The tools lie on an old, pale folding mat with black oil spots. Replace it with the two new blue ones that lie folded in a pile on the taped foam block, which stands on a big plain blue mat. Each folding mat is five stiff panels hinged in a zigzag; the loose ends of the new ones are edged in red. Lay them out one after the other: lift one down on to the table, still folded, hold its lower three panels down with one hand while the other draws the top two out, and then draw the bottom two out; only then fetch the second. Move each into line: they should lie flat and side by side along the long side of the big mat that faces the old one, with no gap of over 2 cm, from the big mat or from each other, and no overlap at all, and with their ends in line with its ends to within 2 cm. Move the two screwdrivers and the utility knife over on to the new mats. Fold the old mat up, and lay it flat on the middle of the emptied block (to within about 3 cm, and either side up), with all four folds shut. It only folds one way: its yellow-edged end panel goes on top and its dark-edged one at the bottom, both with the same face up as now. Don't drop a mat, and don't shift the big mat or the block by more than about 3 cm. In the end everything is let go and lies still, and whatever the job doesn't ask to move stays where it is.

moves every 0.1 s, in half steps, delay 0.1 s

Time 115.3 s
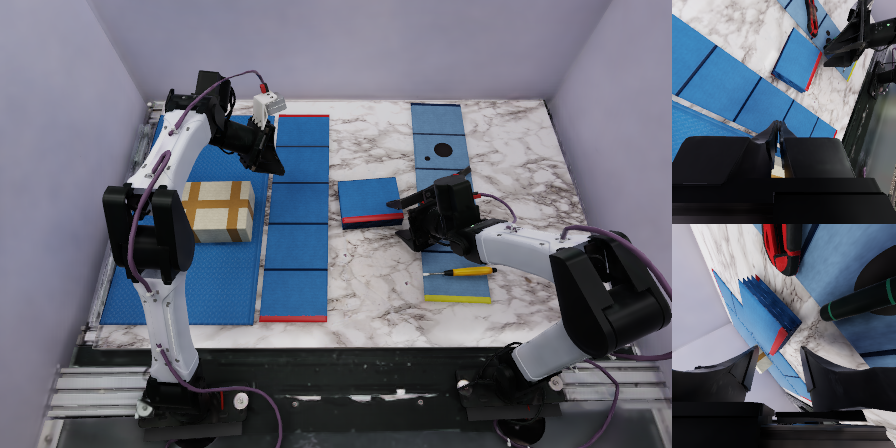C560 R538699369466571562533571437065 L474677388579560514546457423000

R524466485507428502490 L588552520451480481500
R519458493510426503494 L590548521450480479500
R513468502508424504490 L583540519457482479500
R510482503503424503494 L576534511459484481500
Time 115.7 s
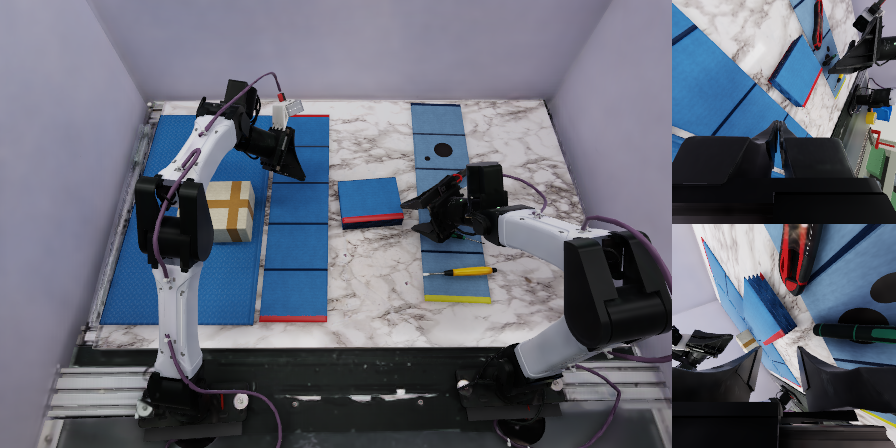C560 R545695370451570553548572449054 L485687391581559509552438441000

R501490515501426504490 L553516505473490484500
R494490524501426504493 L536498504486496486500
R485490535500428506489 L524488502496500489500
R483490542500430506493 L519486500500504489500
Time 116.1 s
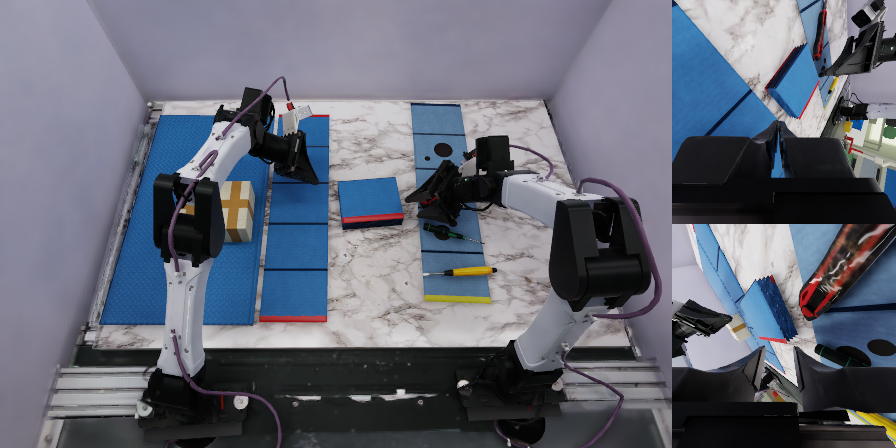C560 R546695378437570534562572469042 L490692392582557507553428456000

R483492542498432507490 L516488498501504491500
R486492537496436506494 L516492497502506493500
R489490512494450506500 L514494497502504493500
R489494500492456507494 L512498498502504495500
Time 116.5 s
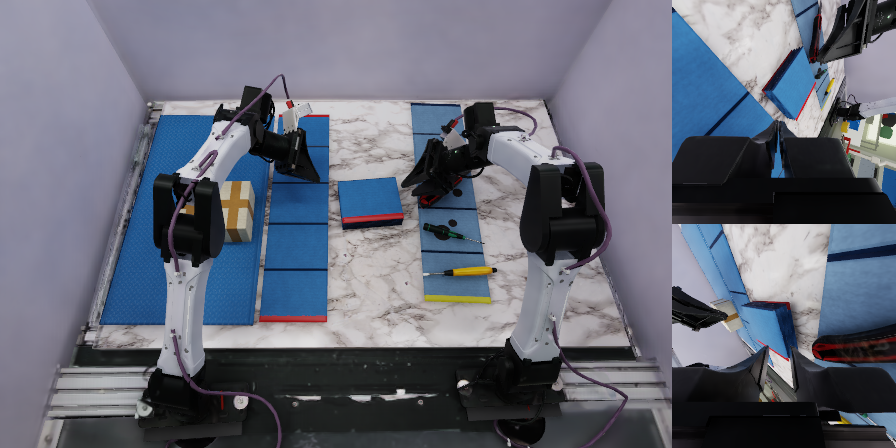C560 R545697392431570518569572489032 L491690392584554507551427455000

R488496489490462508494 L509502497
R484494502493464509495 L505504496
R485494493493472509500 L499506496
R484494480491478510500 L497508497
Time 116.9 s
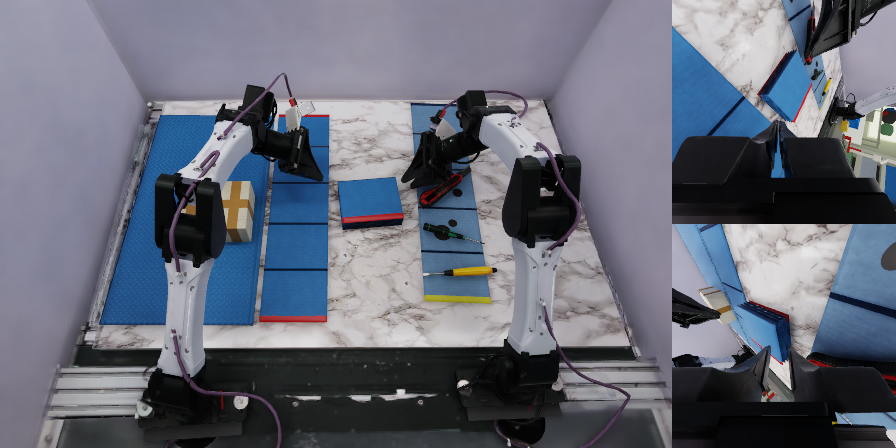C560 R545699395429570509570571497027 L493690393585552506549426453000

R482494474491484510500 L497508497
R479494484493486509500 L497508497
R477496489495486510500 L497508497
R478498491495486510500 L497508497
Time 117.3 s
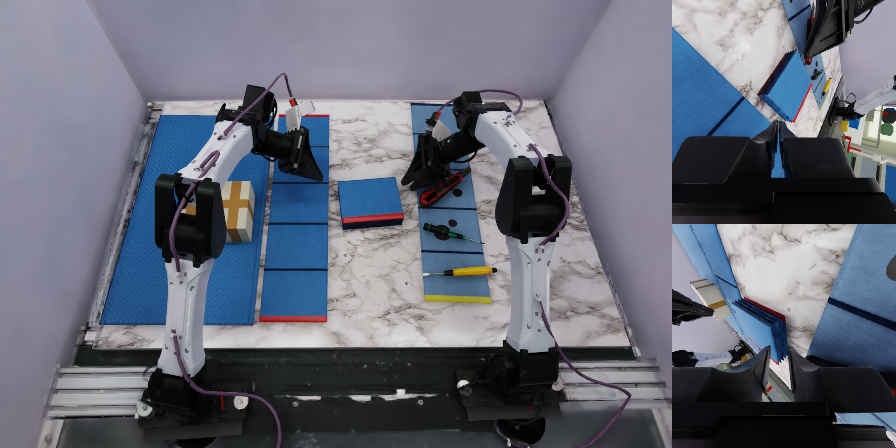C560 R545701395429571503571571499026 L493690392585552506549426453000

R480498490495488510500 L497506497
R481494490495490510500 L497502499
R481488490497492510500
R483482487497492510500
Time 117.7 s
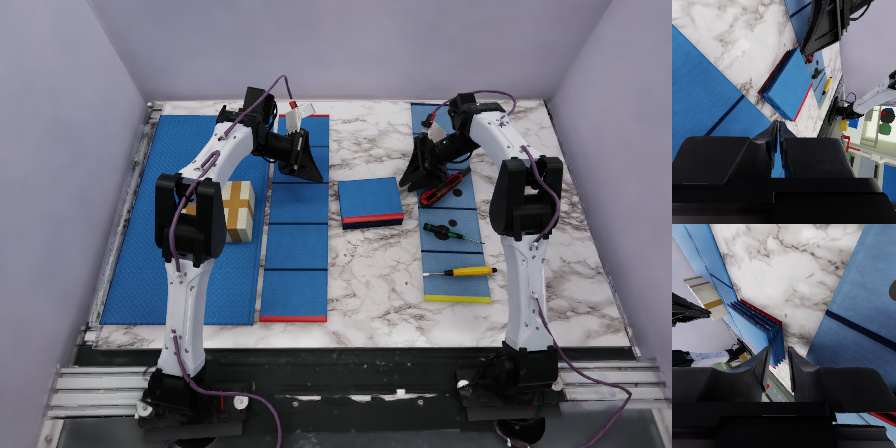C560 R544704395429571501571571501026 L493691392585553506549426454000

R483480489497492510500
R483480489497494510500
R485482488497494510500
R486484486497494510500
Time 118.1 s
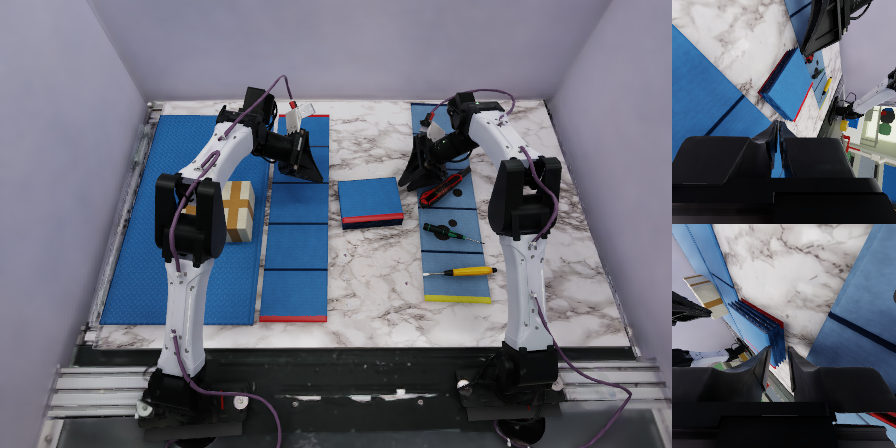C560 R543703395429570500570571502026 L493691392585553505549426454000

R490488489498496507500
R494492496
R498494501
R501496502
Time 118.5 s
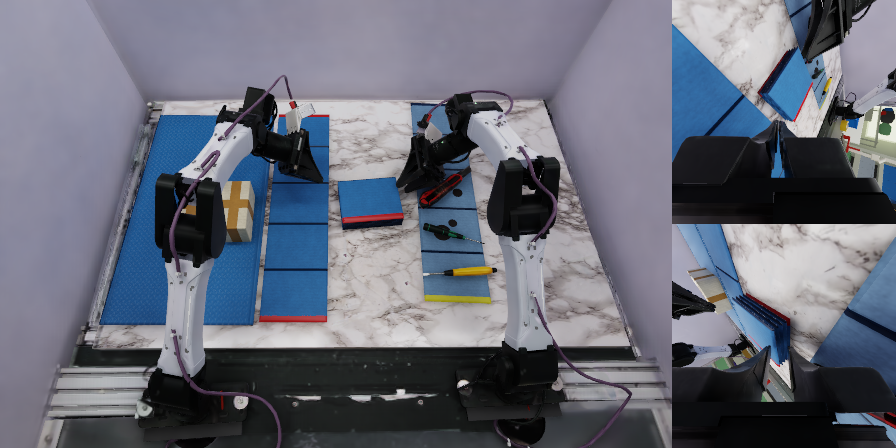C560 R542702394426568497568574502026 L493691392585553505549426454000

hold
R501498504
R503498503
R503498503
R501498504
hold
R491500499502498499500
R484500497502496499500
R484500497
R479500495502496499500
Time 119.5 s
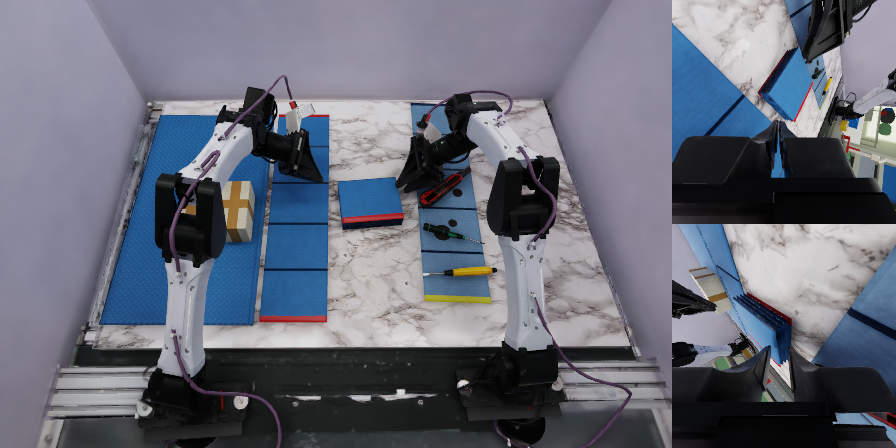C560 R541701393426567496567574503026 L493691392585553506549426454000

R479500495502496499500
R482500496502496499500
R483500495502496499500
R483500495
